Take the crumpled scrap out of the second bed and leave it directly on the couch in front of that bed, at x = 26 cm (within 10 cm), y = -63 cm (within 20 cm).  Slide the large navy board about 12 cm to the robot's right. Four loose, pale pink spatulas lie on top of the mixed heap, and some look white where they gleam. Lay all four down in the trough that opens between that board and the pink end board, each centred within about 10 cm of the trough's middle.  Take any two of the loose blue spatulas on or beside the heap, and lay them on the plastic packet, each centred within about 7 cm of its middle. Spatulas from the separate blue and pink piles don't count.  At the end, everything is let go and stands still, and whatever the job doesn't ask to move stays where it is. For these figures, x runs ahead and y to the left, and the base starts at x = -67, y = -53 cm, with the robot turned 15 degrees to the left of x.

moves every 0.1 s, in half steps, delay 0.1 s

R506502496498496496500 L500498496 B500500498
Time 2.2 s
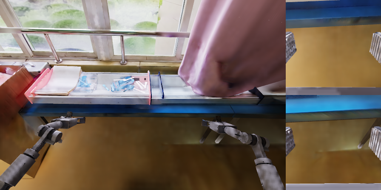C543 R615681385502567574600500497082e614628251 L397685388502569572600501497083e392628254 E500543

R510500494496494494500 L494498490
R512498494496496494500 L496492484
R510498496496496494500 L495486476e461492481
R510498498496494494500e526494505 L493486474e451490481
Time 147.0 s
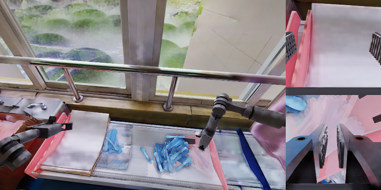C544 R585684335512599500561493579011e640588307 L390664362503569572600501495082e358621237 E500543

R528500499500490502500
R530500499500490502500
R530500499498490502500
R530500499498490502500
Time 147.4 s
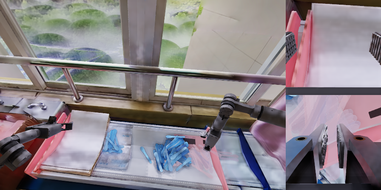C544 R589684335510599500555495584011e645585305 L390664362503569572600501495082e358621237 E500543

R530500499500490502500
R530500499500490502500
R530500499498490500500
R530500499498490500500
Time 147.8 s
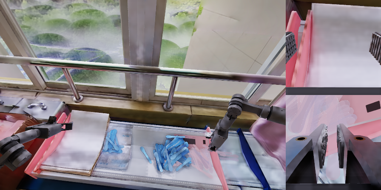C544 R595684334508600500548496588011e651581303 L390664362503569572600501495082e358621237 E500543

R528500499500490502500
R530502497500490502500
R530500499498490502500
R530500499498490502500
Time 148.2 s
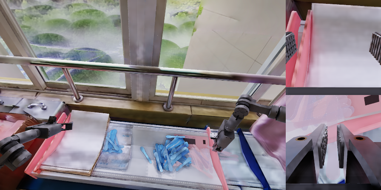C544 R601684334507600500540498592011e655578300 L390664362503569572600501495082e358621237 E500543

R530500499500490502500
R530500499500492500500
R530502497498492500500
R528502499498490502500
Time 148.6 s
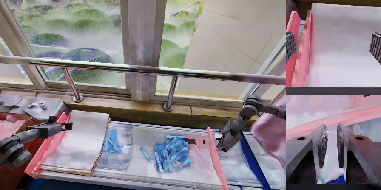C544 R607684334505600499532499595011e660574297 L390664362503569572600501495082e358621237 E500543

R530500499500490502500
R530500499500490502500
R530500497498490502500
R528504499498488502500
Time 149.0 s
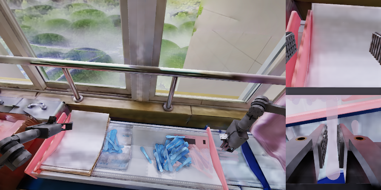C544 R613684333503600499524500597011e664570295 L390664362503569572600501495082e358621237 E500543

R528508499500488502500e513500481
R528510497500488502500e513500481
R528512495498488502500
R528510497498490502500
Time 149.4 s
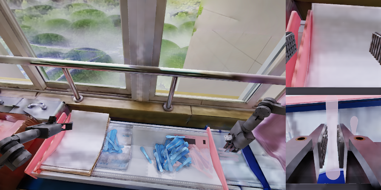C544 R619686334501600499514501599011e666569292 L390664362503569572600501495082e358621237 E500543

R522514499498494500500
R520520499500496500500
R518522499
R520522495
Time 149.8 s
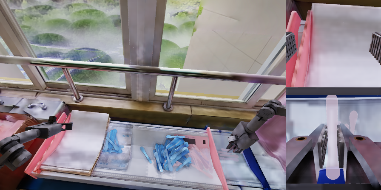C544 R623688334501600499510501599011e667569290 L390664362503569572600501495082e358621237 E500543

R516520497498498500500
R512522497
R508526500
R506528498
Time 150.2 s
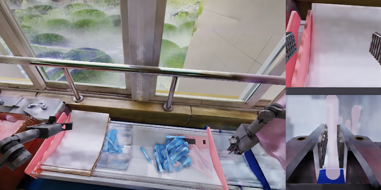C544 R627693334501600498510502600011e667571289 L390664362503569572600501495082e358621237 E500543

R506528498
R506526498
R504526498
R504528498
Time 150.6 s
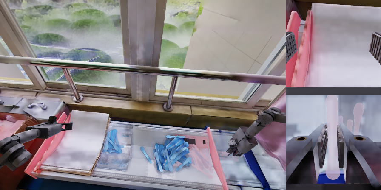C544 R628699334500600498510502600011e666575288 L390664362503569572600501495082e358621237 E500543

R504528498
R504528498
R504528498
R504528498
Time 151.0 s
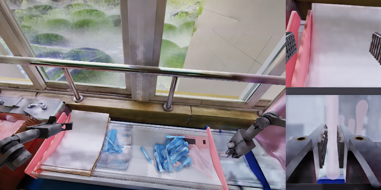C544 R629705333500600498510502600011e664579288 L390664362503569572600501495082e358621237 E500543

R504526498
R502524498
R504522500
R502520500
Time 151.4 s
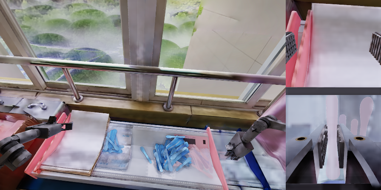C544 R630711333501600498510502600011e662582287 L390664362503569572600501495082e358621237 E500543

R502518498
R502512498
R502512500
R502514500e496516490
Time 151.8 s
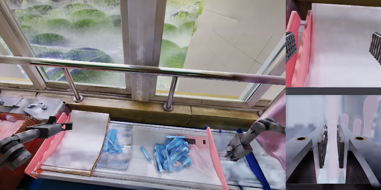C544 R631714333501600498510502600011e661585287 L390664362503569572600501495082e358621237 E500543

R500512498e496516490
R500512498
R502510498
R502510500
